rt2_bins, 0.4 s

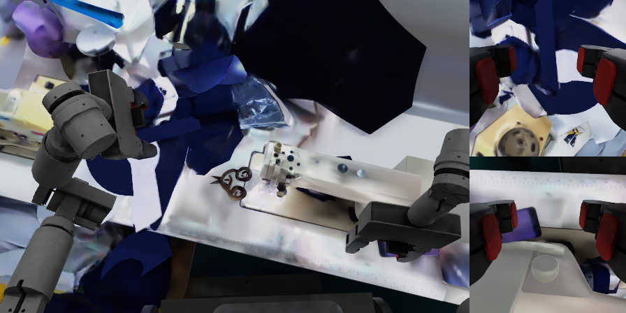R 207 -329 82, -7 -5 -100, 22 97 -7, 106. L 537 272 160, 33 -8 -94, -94 -10 -32, 106. Camera 69 55 1126, 37 -2 -93, -3 -100 1

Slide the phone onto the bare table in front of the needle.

0 111 47 128 118 133 143 0 128 128 128 128 128 128 0
